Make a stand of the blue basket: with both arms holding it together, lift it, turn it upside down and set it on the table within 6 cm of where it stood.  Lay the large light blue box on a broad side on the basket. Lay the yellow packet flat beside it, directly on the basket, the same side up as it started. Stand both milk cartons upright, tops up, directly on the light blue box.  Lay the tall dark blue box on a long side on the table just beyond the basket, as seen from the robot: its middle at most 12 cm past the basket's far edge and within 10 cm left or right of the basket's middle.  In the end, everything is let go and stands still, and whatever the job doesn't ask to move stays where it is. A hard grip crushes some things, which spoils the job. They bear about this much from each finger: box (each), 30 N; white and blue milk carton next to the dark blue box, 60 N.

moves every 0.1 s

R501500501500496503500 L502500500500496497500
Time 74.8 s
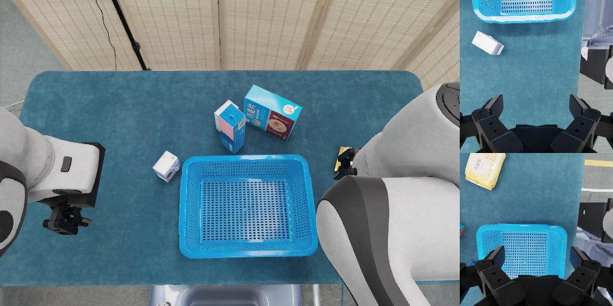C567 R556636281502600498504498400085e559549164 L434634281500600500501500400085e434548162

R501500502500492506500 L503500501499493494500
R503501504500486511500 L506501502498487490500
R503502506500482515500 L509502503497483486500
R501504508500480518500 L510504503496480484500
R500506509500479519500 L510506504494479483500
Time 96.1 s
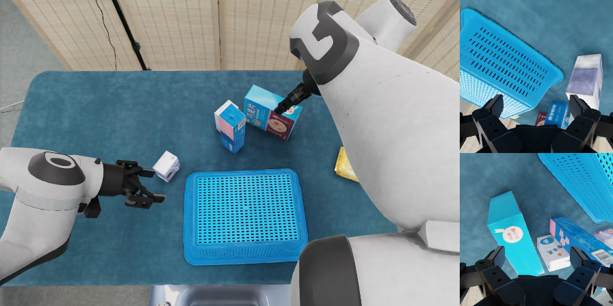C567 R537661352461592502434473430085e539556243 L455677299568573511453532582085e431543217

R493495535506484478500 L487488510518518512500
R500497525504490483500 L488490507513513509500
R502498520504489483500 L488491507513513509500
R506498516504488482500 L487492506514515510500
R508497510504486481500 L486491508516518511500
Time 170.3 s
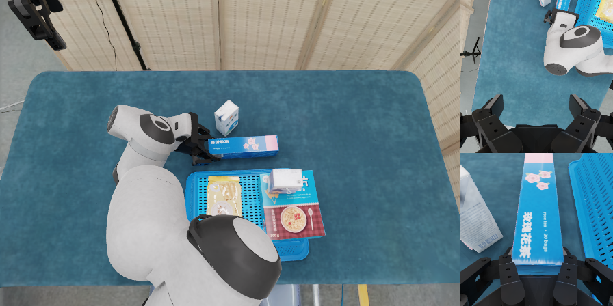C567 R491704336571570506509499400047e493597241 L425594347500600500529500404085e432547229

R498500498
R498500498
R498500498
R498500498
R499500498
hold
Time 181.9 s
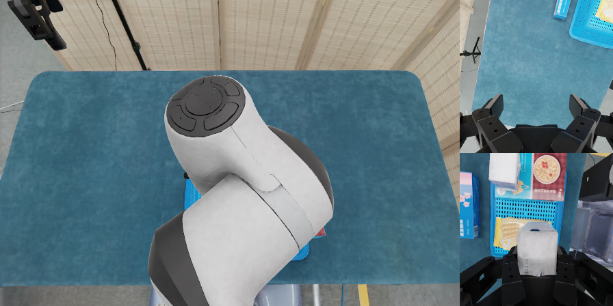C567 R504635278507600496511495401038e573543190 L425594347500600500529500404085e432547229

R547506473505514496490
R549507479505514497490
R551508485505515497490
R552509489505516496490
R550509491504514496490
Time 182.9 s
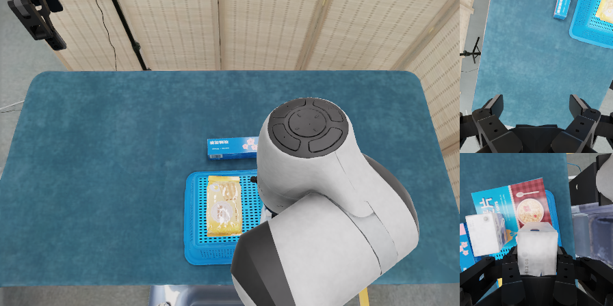C567 R526639276509599495487497401038e579546178 L425594347500600500529500404085e432547229

R522504499503501498490
R521504499503500498490
R521504499503500498490
R520504499503500498490
R518504498503499498490
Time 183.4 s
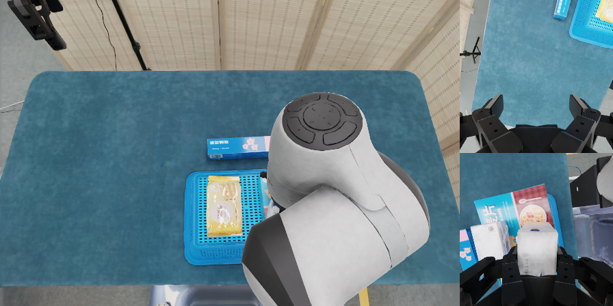C567 R530639277509599495485496401038e580546178 L425594347500600500529500404085e432547229

R515504497503499498490
R513504496503499498490
R512503496503499498490
R512503496503499498490
R512503496503499498490
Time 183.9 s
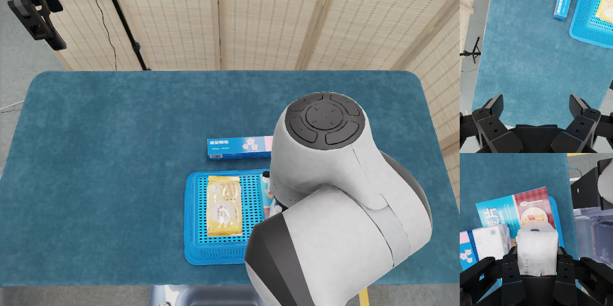C567 R531639277510599495485497401038e580547177 L425594347500600500529500404085e432547229

R510503495503499499490
R506501495
R502500496
R499499498
R498499500
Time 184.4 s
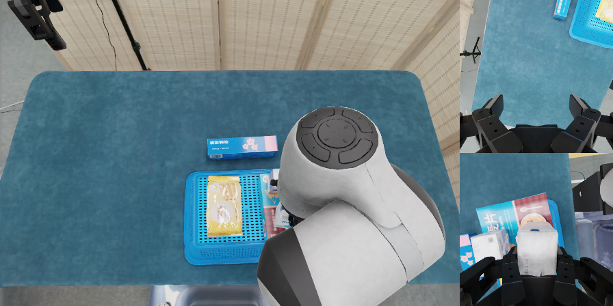C567 R534640276510599498486500401038e582548174 L425594347500600500529500404085e432547229

R498500501
R498500502
R498501502
R498501502
R498501502
R499501502
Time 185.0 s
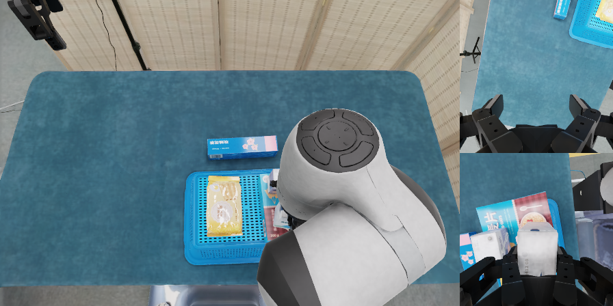C567 R533640276510599499486500401038e583549174 L425594347500600500529500404085e432547229

R500501502
R500501503
R500501503
R500500502
R500499502
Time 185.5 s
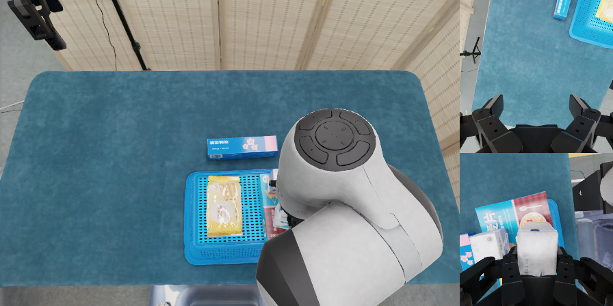C567 R533641276510599498486500401038e583548174 L425594347500600500529500404085e432547229

R500498502
R500497502
R500498501
hold
hold
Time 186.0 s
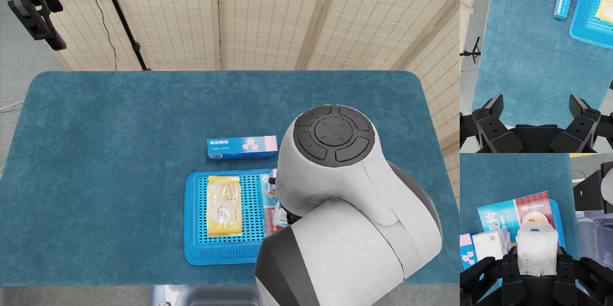C567 R533640277510599498486500401038e582548175 L425594347500600500529500404085e432547229

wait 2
R500505499
R500510498
R500515499
R500518499
R500519499
R501519498
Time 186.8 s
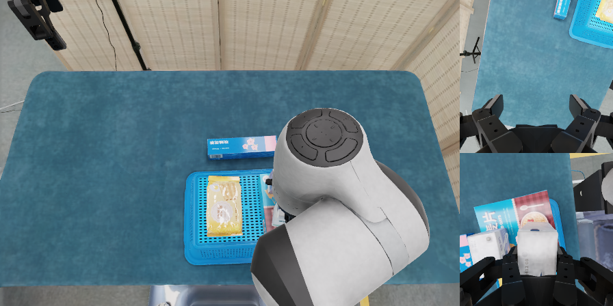C567 R533643277511599497486499401038e581547177 L425594347500600500529500404085e432547229

R502517498
R502515498
R502513499
R502512499
R502510499
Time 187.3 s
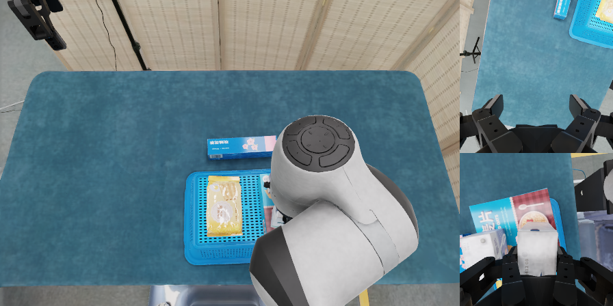C567 R533647277511599497486498401038e580547178 L425594347500600500529500404085e432547229

R502508499
R502507499
R503506499
R503505499501501501528
R503502499501501501528
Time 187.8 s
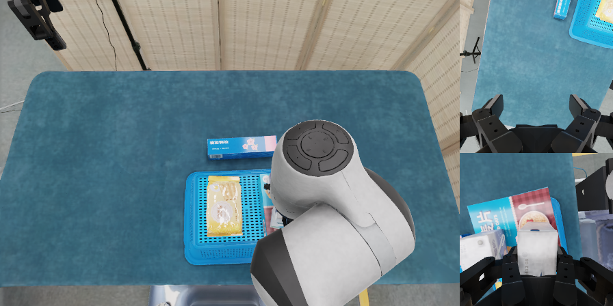C567 R533649277511599497486499401042e580546178 L425594347500600500529500404085e432547229

R502496499501500500528
R500491499501500500521
R498476498500500500507
R496462498
R494446498
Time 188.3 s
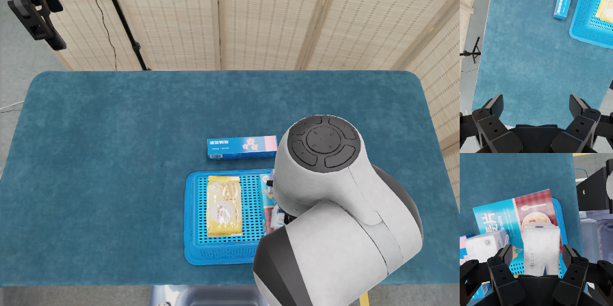C567 R533645278511599498485500401066e580547177 L425594347500600500529500404085e432547229

R491435496
R493431494499499501519
R496430492498499502519
R509444491497499503518
R520457490497498503505
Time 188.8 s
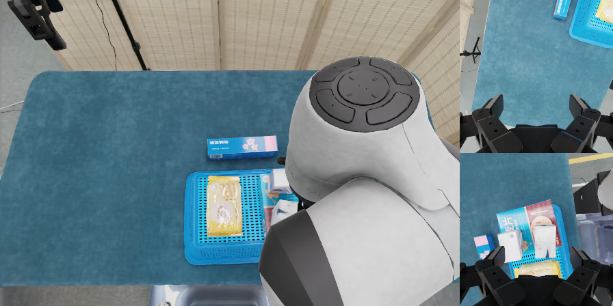C567 R536622279513599501483504401085e583549172 L425594347500600500529500404085e432547229

R527470490496497503500
R535480490496497503500
R541485491496497503500
R543488492497497502500
R534490492498496501500
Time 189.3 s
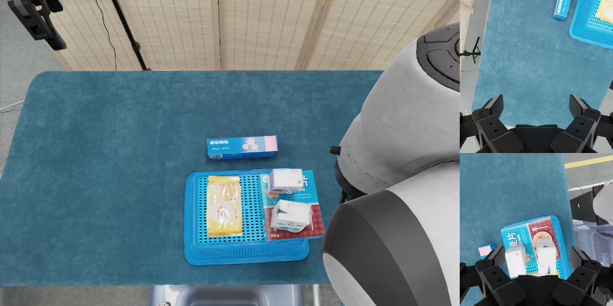C567 R550616279511599499482501402085e584552167 L425594347500600500529500404085e432547229

R528491492498496501500
R523492492498496501500
R521494493498496501500
R519494493498496501500
R516494493498496501500
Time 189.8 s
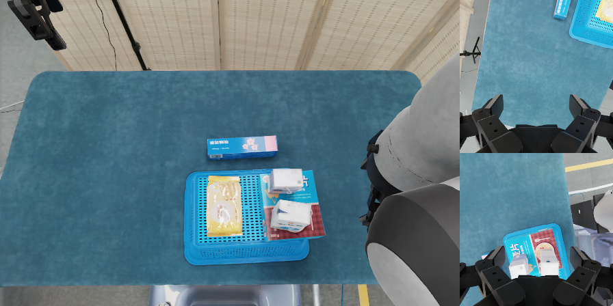C567 R559615279511599500482502402085e585554164 L425594347500600500529500404085e432547229

R513494493498496500500
R511494493498496500500
R510494493498496501500
R510494493498496501500
R511494493498496501500
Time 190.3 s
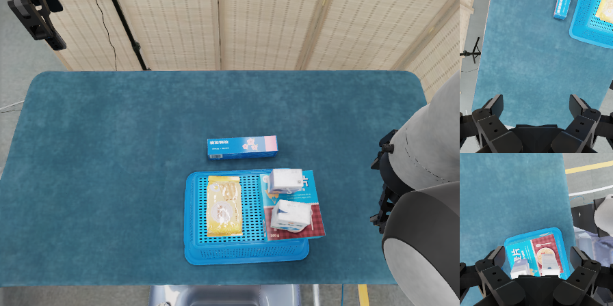C567 R563615279511599500482502402085e585554163 L425594347500600500529500404085e432547229

R508494493498496501500
R505494493498496501500
R502494493498496501500
R501495493498495501500
R500495494498496501500
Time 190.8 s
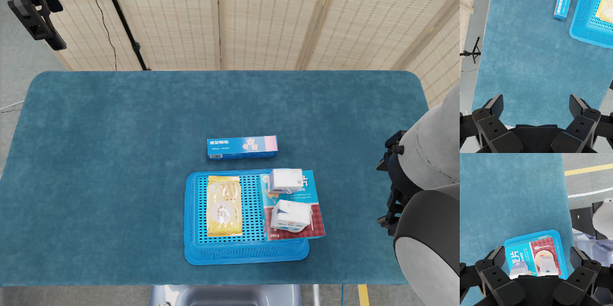C567 R565614278511599499484501401085e585555162 L425594347500600500529500404085e432547229

R499497496
R498498497
R497500499
R497501500
R497501500
R497501500
R497501500
R497501500
R497501500
R497501500
R497501500
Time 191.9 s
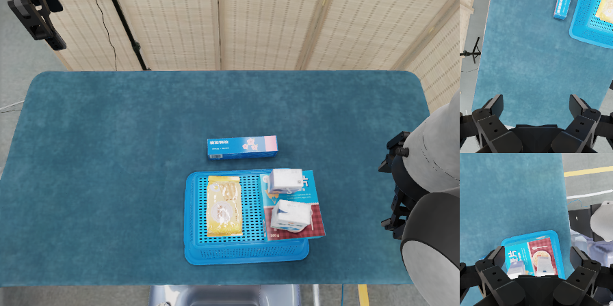C567 R565613277511599499486500401085e586555162 L425594347500600500529500404085e432547229

R498501500
hold
hold
hold
hold
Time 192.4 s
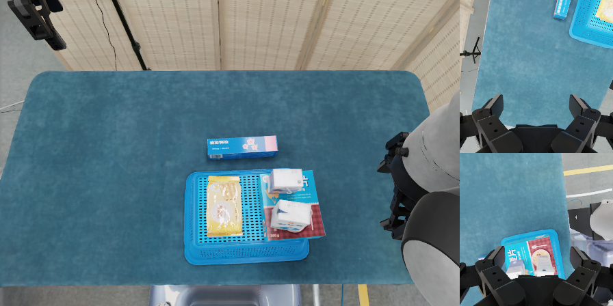C567 R565613277510599498486500401085e586555162 L425594347500600500529500404085e432547229

hold
hold
hold
hold
hold
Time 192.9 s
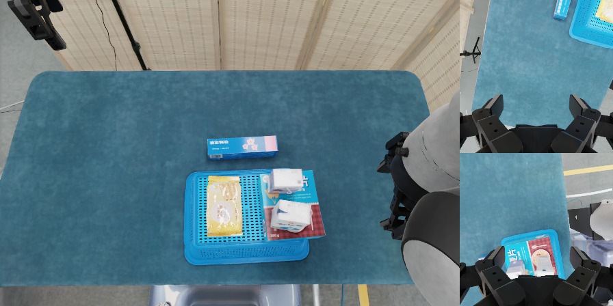C567 R565613277510599498486500401085e586555162 L425594347500600500529500404085e432547229

hold
hold
hold
hold
hold
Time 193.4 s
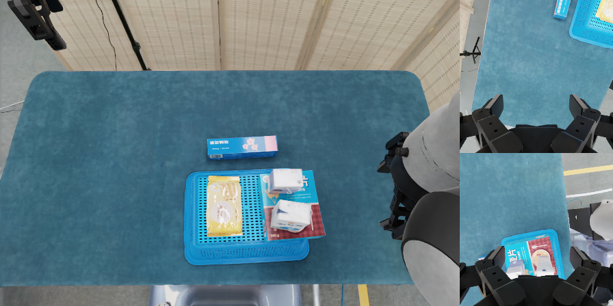C567 R565613277510599498486500401085e586555162 L425594347500600500529500404085e432547229

done
